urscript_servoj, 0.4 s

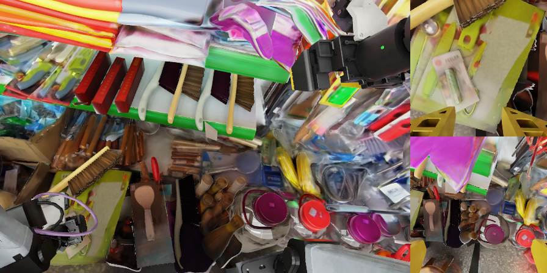R joints -13 76 98 -84 -7 -10, 270 -275 311, 48 1 -88, -2 -100 -3, 93. L joints 16 132 12 56 7 8, 227 274 -139, 45 0 -89, 10 -99 5, 38. Camera 49 16 537, 51 -23 -83, -22 -97 13
servoj([-0.2355, 1.3307, 1.7110, -1.4645, -0.1220, -0.1769]) # right
rq_move(0) # right
servoj([0.2728, 2.2994, 0.2063, 0.9742, 0.1182, 0.1371]) # left
rq_move(152) # left

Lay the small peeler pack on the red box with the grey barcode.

servoj([0.3697, 2.5841, 0.2208, 1.1898, 0.0705, 0.1141]) # left
rq_move(149) # left
